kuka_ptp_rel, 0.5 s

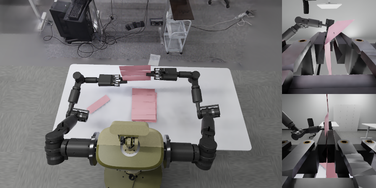R joints -38 71 69 -53 119 87 -81, 534 -87 398, -2 100 1, 100 2 2, 1. L joints -129 -88 99 -62 -99 82 -99, 530 80 302, 1 -100 5, 100 1 1, 13. Camera -142 -41 1379, 46 0 -89, 4 -100 2

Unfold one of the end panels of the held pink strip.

R: GRIP(0.0)
L: PTP_REL {A1 1.00, A2 0.03, A3 0.01, A4 -0.98, A5 0.06, A6 -0.04, A7 -0.59}
L: GRIP(4.9)
